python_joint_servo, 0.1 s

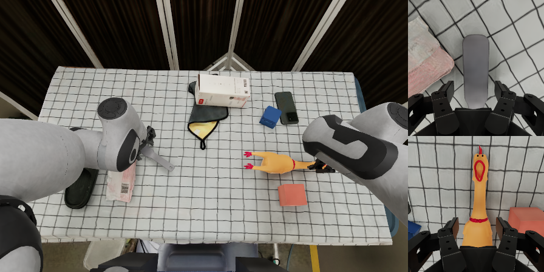R joints 28 5 -45 -145 17 146 11, 434 -373 117, 1 11 -99, -100 -5 -1, 55. L joints -3 16 -1 -144 1 160 -108, 458 211 39, -1 0 -100, 85 -53 -1, 60. Camera 216 -13 835, 36 0 -93, 4 -100 1
right.servo_j([0.497, 0.086, -0.794, -2.534, 0.298, 2.550, 0.190])
right.gripper.move(0.055)
left.servo_j([-0.059, 0.279, -0.024, -2.517, 0.019, 2.790, -1.892])
left.gripper.move(0.060)

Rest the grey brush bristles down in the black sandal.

right.servo_j([0.505, 0.029, -0.815, -2.538, 0.195, 2.517, 0.269])
left.servo_j([-0.062, 0.307, -0.021, -2.513, 0.022, 2.820, -1.895])
left.gripper.move(0.020)
